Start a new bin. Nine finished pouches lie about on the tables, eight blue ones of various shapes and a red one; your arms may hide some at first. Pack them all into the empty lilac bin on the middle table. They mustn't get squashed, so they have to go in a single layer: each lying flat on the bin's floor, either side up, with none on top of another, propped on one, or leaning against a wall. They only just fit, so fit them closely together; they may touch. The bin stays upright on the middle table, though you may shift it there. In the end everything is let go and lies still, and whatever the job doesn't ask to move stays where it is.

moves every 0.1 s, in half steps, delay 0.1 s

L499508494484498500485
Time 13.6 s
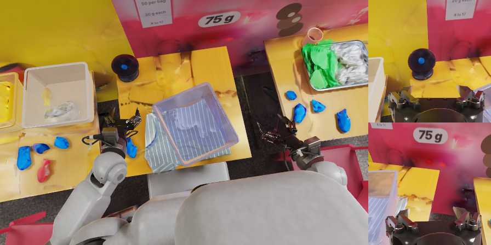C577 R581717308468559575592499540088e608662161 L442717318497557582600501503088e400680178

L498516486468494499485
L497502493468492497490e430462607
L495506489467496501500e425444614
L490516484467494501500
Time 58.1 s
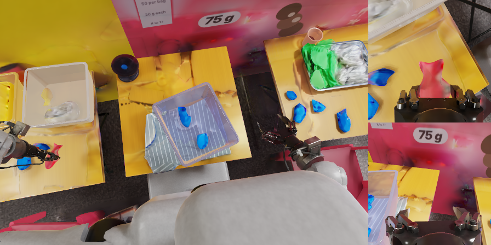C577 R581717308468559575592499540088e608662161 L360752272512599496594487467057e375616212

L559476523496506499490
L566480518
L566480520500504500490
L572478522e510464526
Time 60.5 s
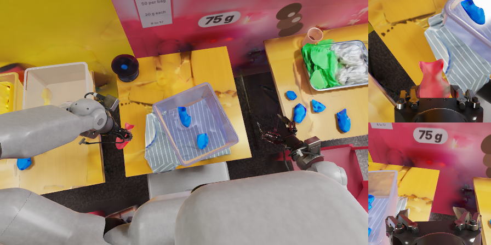C577 R581717308468559575592499540088e608662161 L440731291512599498590488458057e399582252

L569486512e569466550
L571486512502504500490e578462550
L565486513504506501490
L564484515504504501490
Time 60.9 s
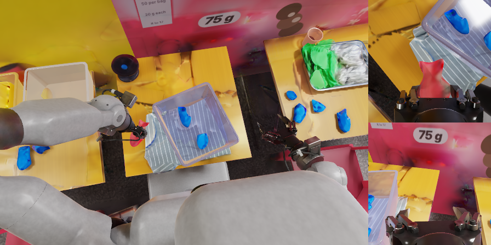C577 R581717308468559575592499540088e608662161 L455728293513599499589488456057e410577261

L567486514502504500490e556482530
L569488512e560482531
L567488512504504501490
L566490516504504501490
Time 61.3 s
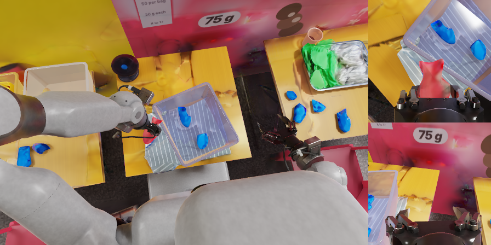C577 R581717308468559575592499540088e608662161 L469725295513599500588488454057e420574267

L569494510502504500490
L571496514504504503490
L573498513e517526533
L573502511502504500490e503540535
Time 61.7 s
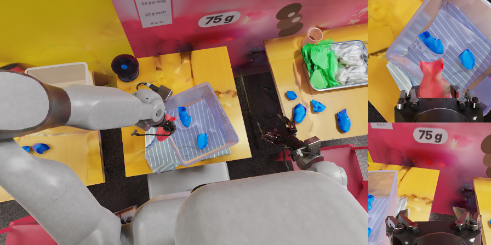C577 R581717308468559575592499540088e608662161 L484724299512599502587491452057e431574273

L576510505502504498490
L572516504
L563530497502504500490e506566545
L555544496504504501490e487588549
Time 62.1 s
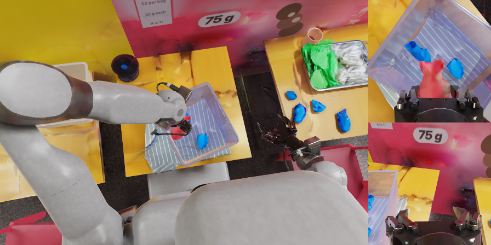C577 R581717308468559575592499540088e608662161 L498726300511599504586492450057e435581281

L543558480
L527564478502502498490
L509568477e476596529
L498570475502502500490e456612522
